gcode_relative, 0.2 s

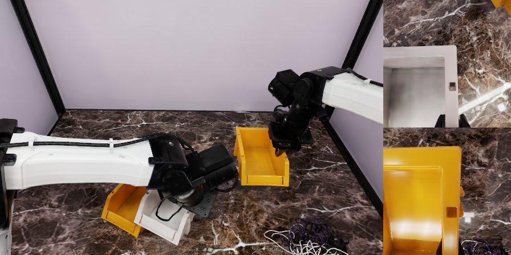R 336 -234 165, 15 7 -99, 0 -100 -7, 9. L 199 -6 139, 44 -17 -88, -45 -89 -5, 10. Camera -169 10 671, 77 0 -64, 1 -100 1

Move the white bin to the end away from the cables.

T1 G91 G1 X0.0 Y0.0 Z0.0 A0.0 B0.0 C0.0 S0.0
T2 G91 G1 X0.2 Y0.3 Z-1.3 A0.3 B0.1 C0.0 S0.0
